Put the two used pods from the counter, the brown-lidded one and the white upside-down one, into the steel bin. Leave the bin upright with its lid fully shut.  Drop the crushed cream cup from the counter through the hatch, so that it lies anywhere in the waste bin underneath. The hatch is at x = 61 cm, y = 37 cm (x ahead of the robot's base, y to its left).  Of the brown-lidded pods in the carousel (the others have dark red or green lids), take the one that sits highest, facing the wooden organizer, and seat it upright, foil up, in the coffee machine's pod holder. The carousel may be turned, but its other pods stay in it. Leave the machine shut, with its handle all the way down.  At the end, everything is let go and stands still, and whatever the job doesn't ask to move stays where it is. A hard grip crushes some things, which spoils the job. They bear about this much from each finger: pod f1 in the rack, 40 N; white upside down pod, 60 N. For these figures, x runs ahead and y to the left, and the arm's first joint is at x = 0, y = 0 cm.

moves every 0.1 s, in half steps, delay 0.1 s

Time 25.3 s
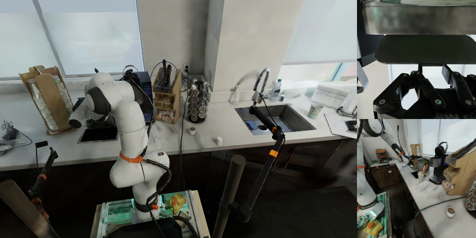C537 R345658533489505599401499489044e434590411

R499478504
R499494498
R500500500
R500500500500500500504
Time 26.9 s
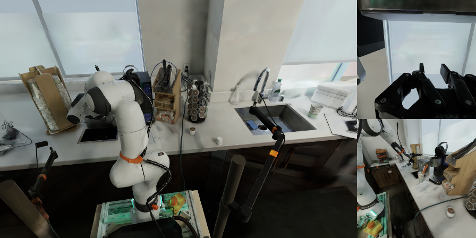C537 R344651535489503599401501489039e434590411

R502496499
R502496499
R503510482501500502518
R506526465498500501518
R508548443496500499516
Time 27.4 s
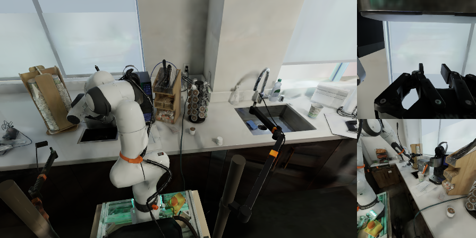C537 R344652535489504599401500489045e434590410

R513562427496500499507
R516568428496502501500
R518570436
R516558451500502500500
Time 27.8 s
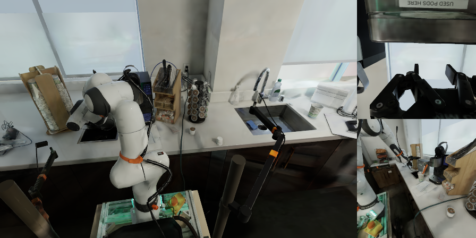C537 R344664526488509599401500488057e433589409

R514548464
R508526479
R503508489
R498498494
